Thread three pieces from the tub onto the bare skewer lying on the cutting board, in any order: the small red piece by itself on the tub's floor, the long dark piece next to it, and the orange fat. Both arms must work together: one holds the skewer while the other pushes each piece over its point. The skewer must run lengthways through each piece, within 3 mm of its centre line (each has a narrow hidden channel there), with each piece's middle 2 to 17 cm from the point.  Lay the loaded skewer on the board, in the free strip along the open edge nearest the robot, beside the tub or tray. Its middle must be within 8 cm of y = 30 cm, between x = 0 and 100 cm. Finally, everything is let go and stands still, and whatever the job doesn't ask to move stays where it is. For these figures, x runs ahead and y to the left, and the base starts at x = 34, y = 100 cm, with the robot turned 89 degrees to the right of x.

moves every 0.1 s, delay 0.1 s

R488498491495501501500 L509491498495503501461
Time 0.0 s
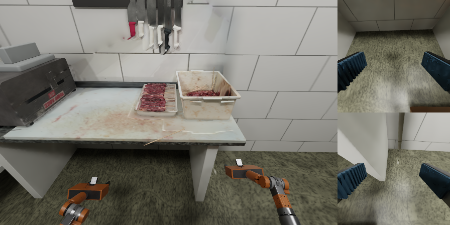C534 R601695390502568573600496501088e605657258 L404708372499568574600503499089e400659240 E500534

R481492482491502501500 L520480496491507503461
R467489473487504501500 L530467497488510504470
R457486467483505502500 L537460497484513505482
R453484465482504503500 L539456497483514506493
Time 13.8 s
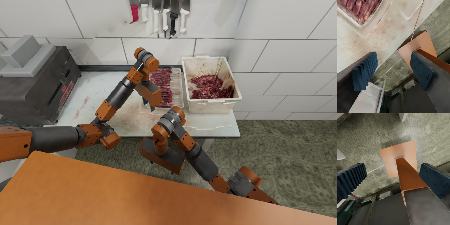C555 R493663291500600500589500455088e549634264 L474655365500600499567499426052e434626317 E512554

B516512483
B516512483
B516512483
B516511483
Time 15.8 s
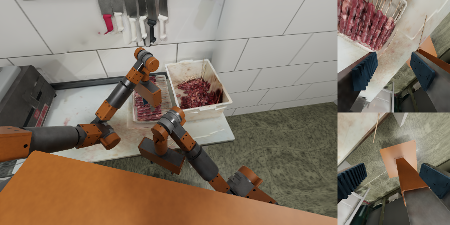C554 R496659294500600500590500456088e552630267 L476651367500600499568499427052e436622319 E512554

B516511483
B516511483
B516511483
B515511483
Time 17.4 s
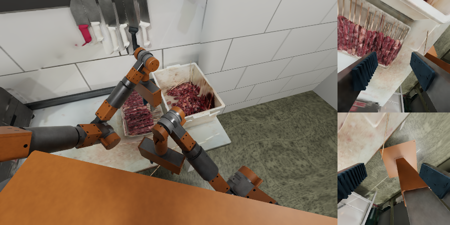C554 R496655294500600500589500455088e552627266 L478647367500600499567499426052e437619320 E512554

B516511483
B516511483
B516511483
B516511482
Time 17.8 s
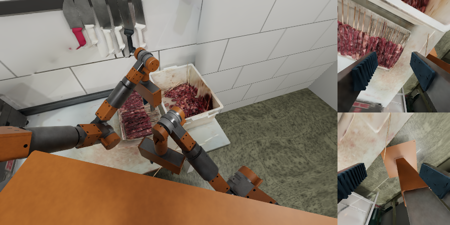C554 R495657295500600500590500456088e551629268 L475649368500600499568499427052e435621320 E512554

B516512483
B516512483
B515512483
B515511483
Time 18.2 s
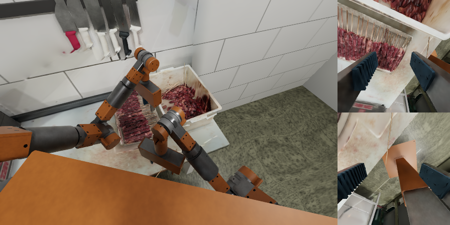C555 R492656290500600500590500456088e549628263 L473648363500600499568499427052e433620315 E512554

B515511482
B515511483
B516511482
B516511483
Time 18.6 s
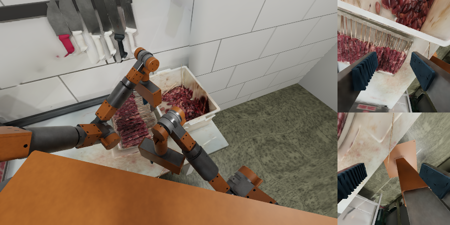C554 R496657291500600500590500456088e553629264 L477649364500600499568499427052e437621316 E512554

B516511483
B516511483
B516511483
B517510482
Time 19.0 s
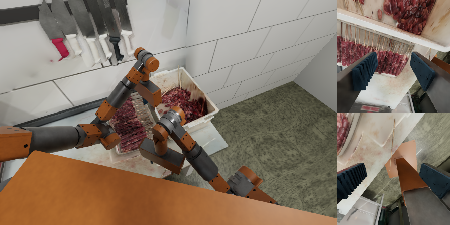C554 R498655293500600500589500455088e554626265 L480647366500600499567499426052e439618319 E512554

B517510482
B517510483
B517510483
B517510483
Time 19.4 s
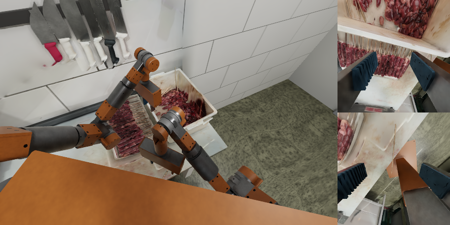C554 R492657293500600500589500455088e549629265 L474649366500600499567499426052e433620319 E512554

B517510483
B517510482
B517510483
B516510483
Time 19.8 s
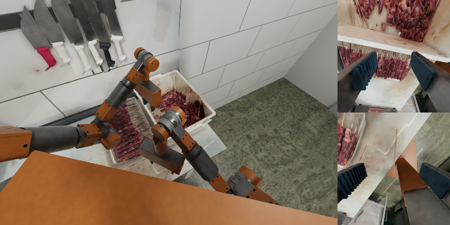C555 R494654294500600500590500456088e550626267 L475646367500600499568499426052e434618319 E512554

B512507487
B508505492
hold
hold
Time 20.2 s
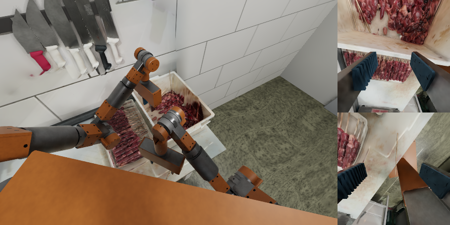C554 R491659296500600500589500455088e548630269 L473650370500600499567499426052e432622322 E512554

hold
hold
hold
R503511499500500500460 L503500504
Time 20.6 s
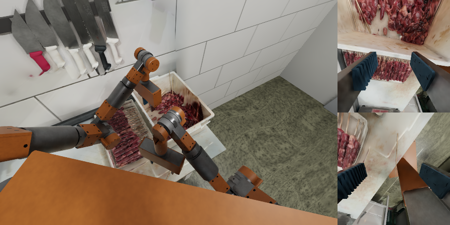C554 R491659296500600500589500455088e548631268 L473650370500600499567499426052e432622322 E512554

R505523498500500500460 L505502508
R509536496500501500460 L507503512
R512546495500502500460 L509503515
R511547495499501499466 L509503516
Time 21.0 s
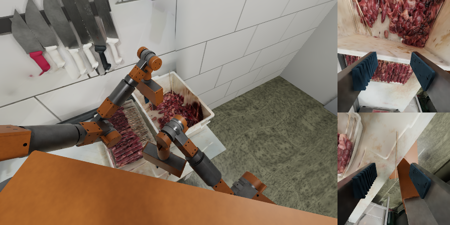C554 R493670296499600500589501454047e553635264 L475652374500600499567500426052e433620324 E512554

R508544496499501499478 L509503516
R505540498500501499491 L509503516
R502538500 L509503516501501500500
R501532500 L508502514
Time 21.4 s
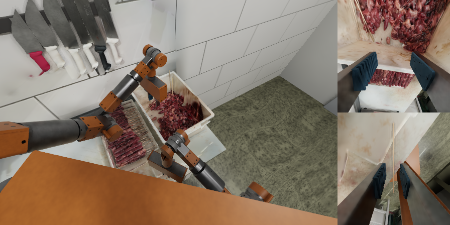C554 R496689295500600500588500453021e559641257 L479654381500600499567500426052e435615327 E512554

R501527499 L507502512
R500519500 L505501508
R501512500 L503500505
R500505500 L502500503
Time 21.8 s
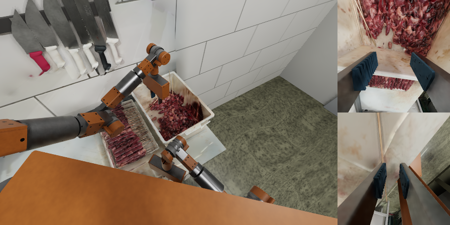C554 R496699295500600500588500453021e560642255 L482655385500600500567500426052e437612329 E512554

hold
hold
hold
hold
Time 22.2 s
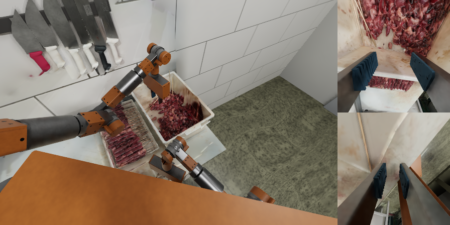C554 R496700295500600500588500453021e560642254 L482655386500600500567500426052e437611330 E512554

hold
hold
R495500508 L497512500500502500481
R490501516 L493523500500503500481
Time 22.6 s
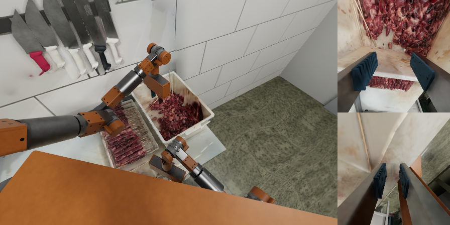C554 R496700295500600500588499453021e560642255 L482655386500600500566500425048e437612329 E512554

R488500521 L489537500499503500489
R486500524500500501500 L487547500499504500500
R489500520 L486549500499504500500
R492499514 L487549500499504500500
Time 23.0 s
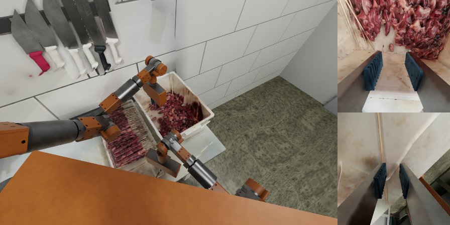C554 R491701304500600500588500453021e555638260 L478672387501600500562499421035e432617327 E512554

R495499507 L492544499
R498499502 L496538499
L498531499
L498527498
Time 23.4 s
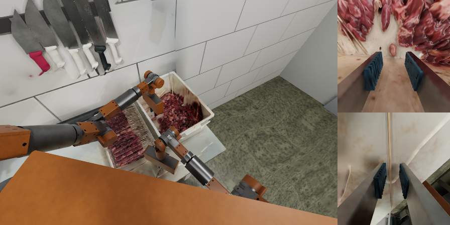C554 R489701307500600500588500453021e553636262 L475690387501600499560499420035e429621324 E512554

L499519499
L500512499
L500506500
hold
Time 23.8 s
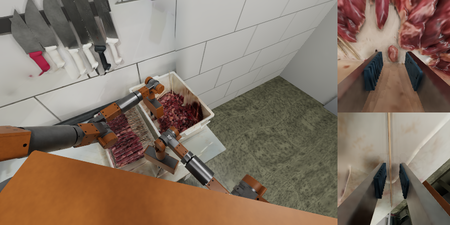C554 R489701307500600500588500453021e553636262 L475698386501600499560498420035e429622323 E512554

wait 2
R500501500
R499503500
R499504500
R499504501
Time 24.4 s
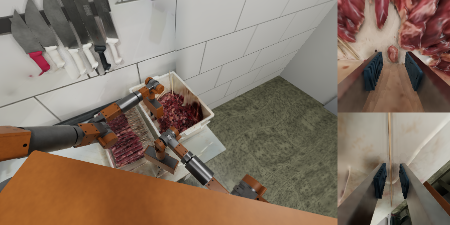C554 R489702307500600500588500452021e553636262 L475698386501600499560498420035e430622323 E512554

R499504501
R498504500
R498504500499499500500
R499504500
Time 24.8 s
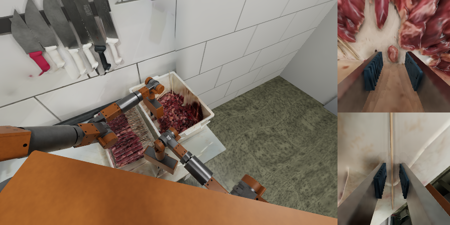C554 R488704307500600499588500453021e552636262 L475698386501600499560498420035e430622323 E512554

R500504501
R500503500
R500503500
R499503500
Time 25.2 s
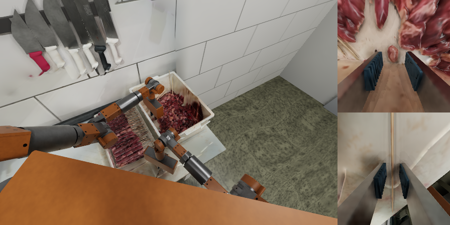C554 R488706307500600499588500453021e552636262 L475698386501600499560498420035e430622323 E512554

R500504500
R500504500
R500503499
R500503499
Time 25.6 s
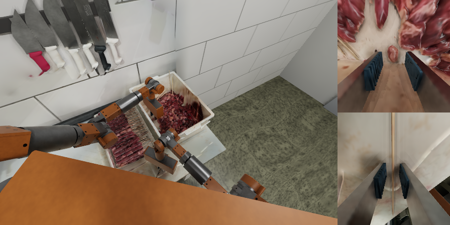C554 R488707308500600499588500453021e552636262 L475698386501600499560498420035e430622323 E512554

R500503500
R501503500
R500503500
R500500500
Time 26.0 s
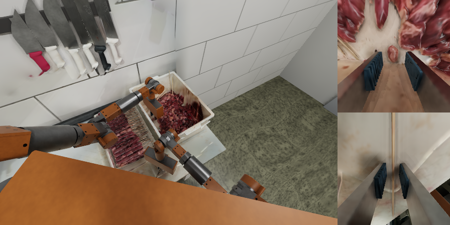C554 R488708308500600499588500453020e552636262 L475698386501600499560498420035e430622323 E512554

R500500500
R501499499
R501498499
hold
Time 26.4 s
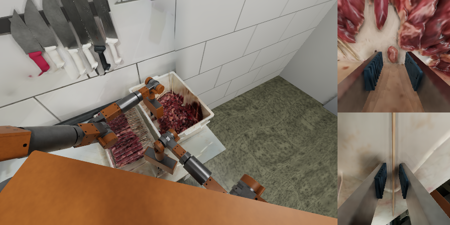C554 R488708308499600499588500453019e552636262 L475698386501600499560498420035e430622323 E512554

hold
hold
R500500500500500500480 L499500499
R500500500500500500480 L497501499
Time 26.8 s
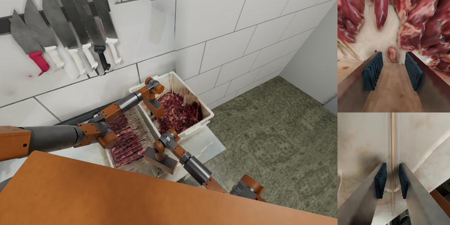C554 R488708307499600499588500453015e552636262 L475698386501600499560498420035e430622323 E512554

R500500500500500500490 L496503499501499501500
L497502499
L498502498
L497502498
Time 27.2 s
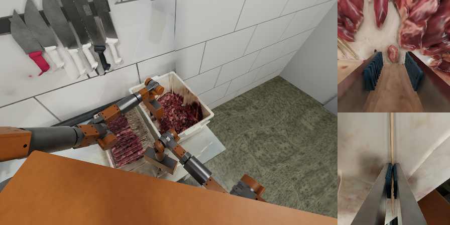C554 R488708307499600499588500453002e552636262 L474699386500600500560500420035e429623322 E512554

L497502498
L498502499
L499503500
L499504500
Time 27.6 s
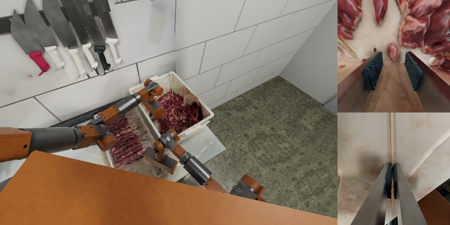C554 R488708307499600499588500453002e552636262 L473700385500600500560500420035e428624322 E512554

L499502499
L500502499
L500504500
L500502500
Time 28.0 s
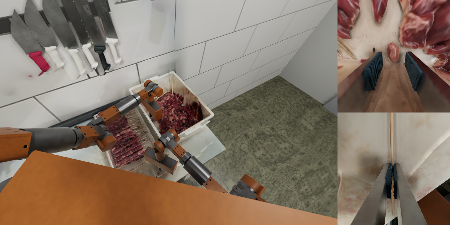C554 R488708307499600499588500453002e552636262 L473701385500600500560500420035e428624321 E512554

L499502500
L500504500
L500502500
L499502500
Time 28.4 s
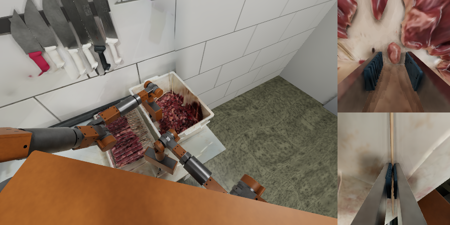C554 R488708307499600499588500453002e552636262 L473703385500600500561500420035e428624321 E512554

L500503500
L500502499
L500502500
L500504500
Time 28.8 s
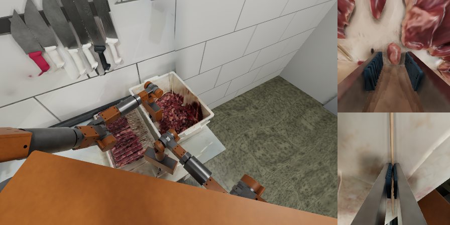C554 R488708307499600499588500453002e552636262 L473704385500600500561500420035e428624321 E512554

L500502500
L500502500
L500504500
L499502500
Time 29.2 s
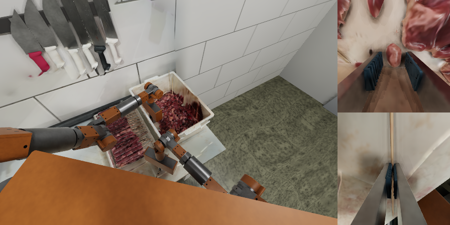C554 R488708307499600499588500453002e552636262 L473705385500600500561500420035e429624321 E512554

L499502499
L500504500
L500502500
hold
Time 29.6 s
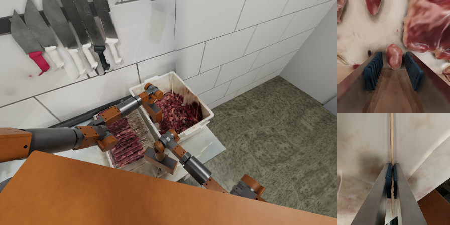C554 R488708307499600499588500453002e552636262 L473706385500600500561500420035e429624321 E512554

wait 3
L500500500500499500495
L500500500500499500506
hold
L500500500500500500506
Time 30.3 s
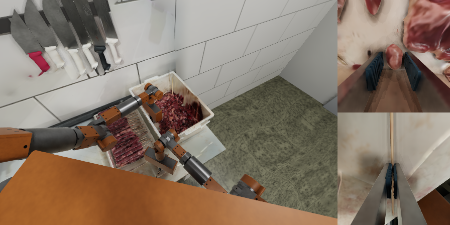C554 R488708307499600499588500453002e552636262 L473706385500600500561500421032e429624321 E512554

hold
hold
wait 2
L500499500500500500506
hold
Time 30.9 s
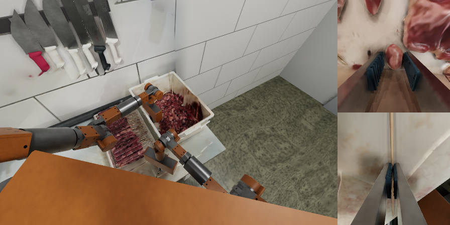C554 R488708307499600499588500453002e552636262 L473706385500600500561500421030e429624321 E512554

hold
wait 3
L500500500500500500506
hold
hold
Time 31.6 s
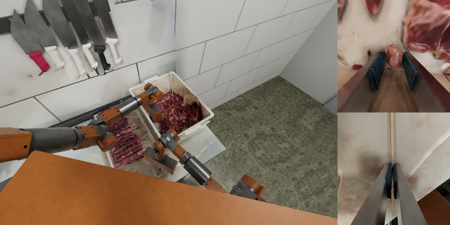C554 R488708307499600499588500453002e552636262 L473706385500600500561500421028e429624321 E512554

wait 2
L500500500500500500504
hold
L500500500500500500504
hold
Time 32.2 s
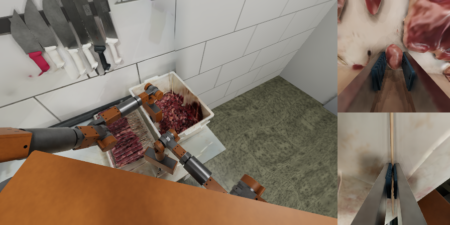C554 R488708307499600499588500453002e552636262 L473706385500600500561500421023e429624321 E512554

L501499500500500500504
hold
L500500500500500500504
hold
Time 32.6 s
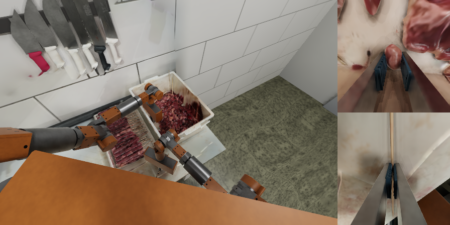C554 R488708307499600499588500453002e552636262 L473706385500600500561500421019e429624321 E512554

hold
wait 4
R502486497
R504472494
R504457493
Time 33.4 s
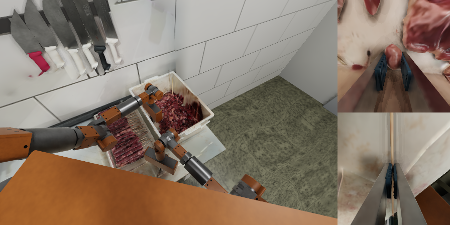C554 R489704306500600499589500454002e552636262 L473706385500600500561500421019e429624321 E512554

R505447491
R504444493
R503442497
R502441501 L500485500
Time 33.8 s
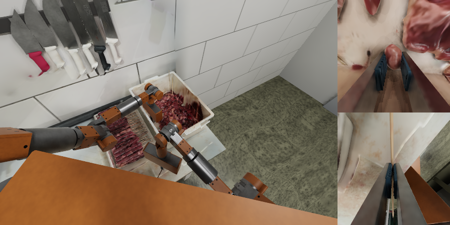C554 R491682302500600498589499454002e553635265 L473706385500600500561500421019e429624321 E512554

R501442504 L500471500
R514458517501510500498 L502456501
R529473530501520500498 L502445502
R538487536500524500498 L503442500
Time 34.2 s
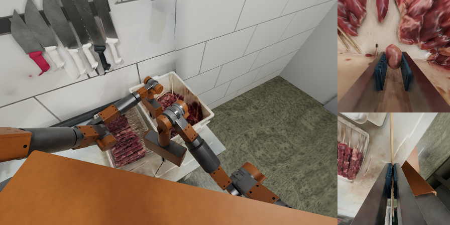C554 R496661307500600499584499445002e551629272 L473692385499600499560500420019e428624322 E512554

R541496539500525500498 L506441497
R543498539500526500498 L510453488501510499500
R544498539501526500498 L513466482500519500500
R544498540500526500498e524494515 L516476476500525500500
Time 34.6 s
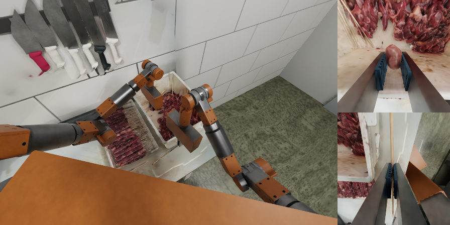C554 R513658323500600499556499417002e559627278 L476670382500600500552500415019e428621325 E512554

R543498539500526500498e523491517 L518482471500529500500
R544497540500526500498 L520484469500529499500
R544497539500525500498 L520487467500529500500
R538497534500522500498 L521487468500529500500
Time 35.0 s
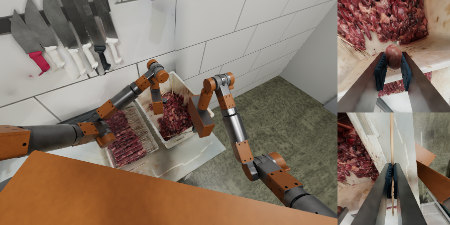C554 R532658341500600499520499402002e568624285 L484662369500600500512500401019e429621324 E512554

R532498529500519500498 L522488469500528499500
R522499520500513500498 L520494482500515499500
R515499513500509500498 L517499494500503500500
R508499507500505500498 L512500498
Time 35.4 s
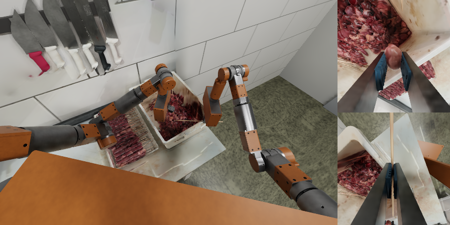C554 R545657352500600499494499400002e573620289 L492659358500600499481499402019e432621324 E512554

R502499502 L509499499
L504499499
hold
hold
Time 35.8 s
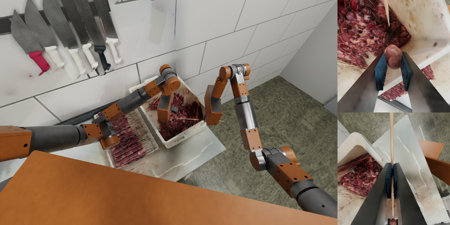C554 R546657353500600499492499400002e574619290 L495659357500600499481499402019e435620323 E512554

hold
L502500500
L504500500
L504500500
L503500500
L503499500
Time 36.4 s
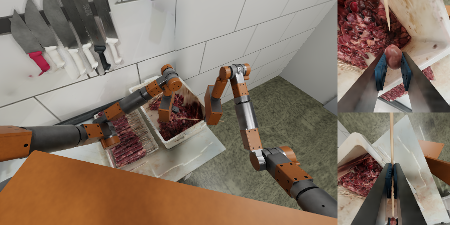C554 R546657353500600499492499400002e574619290 L496659357500600499481499402019e436620323 E512554

L504499499
L503499499
L502500500
hold
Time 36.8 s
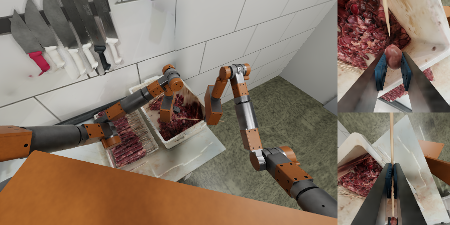C554 R546657353500600499492499400002e574619290 L498659357500600499481499402019e437619323 E512554

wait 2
L501499500
L502499500
L503500500
L503500500
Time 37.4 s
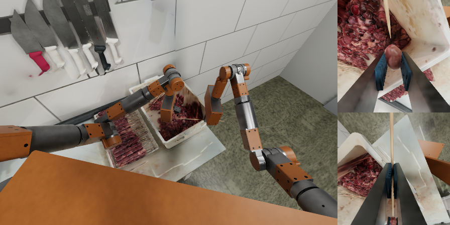C554 R546657353500600499492499400002e574619290 L498659357500600499481499402019e438619323 E512554

L504500500
L505499500
L503499500
L503500500
